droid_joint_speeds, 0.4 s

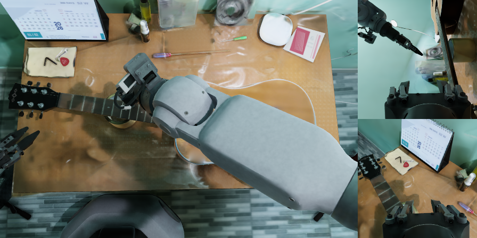R joints 34 39 -91 106 94 -26 6, 517 -88 187, 41 43 -80, 72 -69 0, 38. L joints 46 -21 45 -100 45 1 -48, 390 131 189, 66 -75 -1, -1 1 -100, 59. Camera 299 -193 869, 18 -4 -98, -1 -100 4

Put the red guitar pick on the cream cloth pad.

[0.00, 0.00, 0.00, 0.00, 0.00, 0.00, 0.00, 0.57, 0.00, 0.00, -0.01, -0.01, -0.01, 0.01, 0.00, 0.33]
